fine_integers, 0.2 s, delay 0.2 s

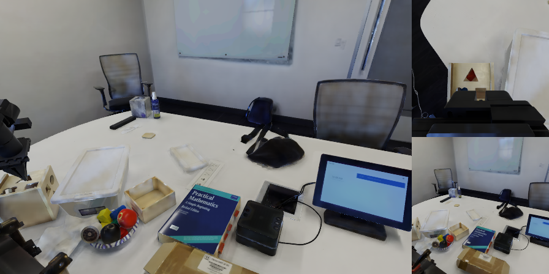R 328 274 174, 26 31 -91, 76 -65 0, 0. Camera 118 -494 587, 78 42 -46, 47 -88 -2
32761,27406,17436,-26408,-12248,-5607,0

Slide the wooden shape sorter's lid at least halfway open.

33594,28227,14185,-26354,-12218,-5691,0
